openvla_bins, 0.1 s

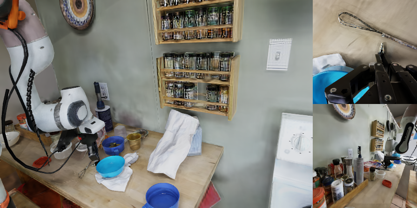R -258 254 874, 18 91 37, -26 -32 91, 9. Camera 547, -8 -93 -36

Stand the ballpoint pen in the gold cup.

127 117 124 128 128 128 0
